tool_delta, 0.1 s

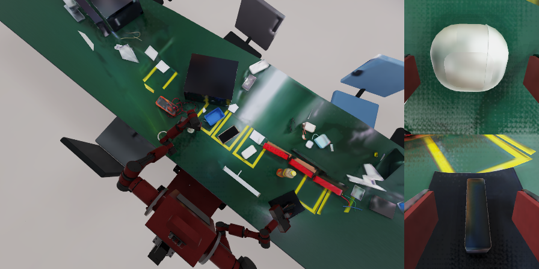R 617 1387 -282, 78 49 38, 44 0 -90, 56. L -90 1435 324, -6 98 -17, 96 1 -29, 80. Camera 1472, 0 98 19, 100 0 0

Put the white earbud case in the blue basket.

R500500500500500500499 L501500503500500500501
